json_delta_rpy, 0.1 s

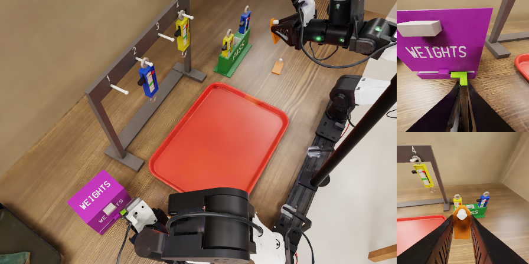R 263 -277 247, 93 -12 -34, -12 -99 1, 29. L 363 328 23, 89 -16 -42, -18 -98 0, 11. Camera 110 415 794, 26 -44 -86, -86 -51 0

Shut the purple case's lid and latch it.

{"right": {"grip": 0.20}, "left": {"position": {"x": -1.0, "y": -2.5, "z": -0.6}, "rotation": {"roll": -0.2, "pitch": 0.0, "yaw": -0.6}, "grip": 0.35}}
